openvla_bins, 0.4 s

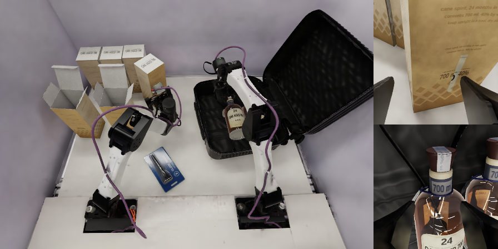R 211 -136 947, 26 14 96, 94 -25 -22, 59. L -165 -153 979, -54 -73 42, 84 -52 19, 84. Camera 852, 1 -52 -85

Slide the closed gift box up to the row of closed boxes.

128 128 128 128 128 128 161 126 127 128 128 129 127 224
